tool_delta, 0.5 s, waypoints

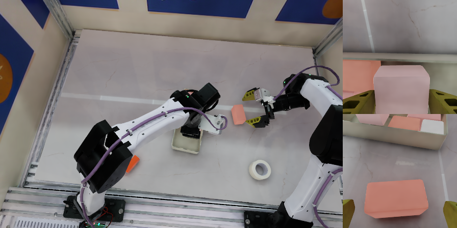R 301 743 327, -85 52 -1, -1 1 100, 87. L 99 734 262, 24 96 12, -21 17 -96, 52. Camera 802, 1 92 39, 100 -1 0

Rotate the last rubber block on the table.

R492498514501498499501 L503496515500500500487
